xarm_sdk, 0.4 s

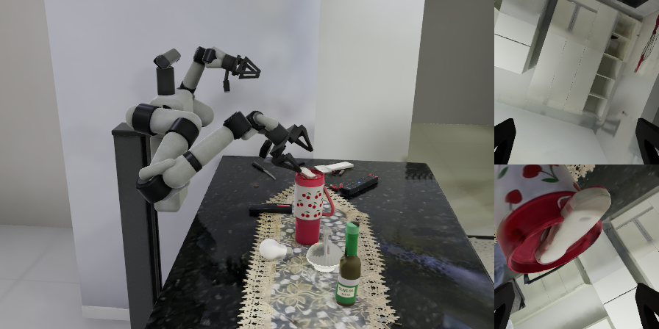R 456 -254 274, 72 5 -69, 36 82 44, 89. L 274 257 432, 94 0 -34, -12 93 -34, 89. Camera 438 -1755 800, -9 93 -34, 100 10 0
right.set_servo_cartesian([456.4, -253.8, 273.7, 147.4, 35.1, 136.3])
right.set_gripper_position(841)
left.set_servo_cartesian([273.8, 257.0, 432.5, -135.3, 61.4, -131.7])
left.set_gripper_position(845)

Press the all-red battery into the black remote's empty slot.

right.set_servo_cartesian([473.1, -204.9, 229.7, 153.4, 32.3, 141.3])
right.set_gripper_position(839)
left.set_gripper_position(841)
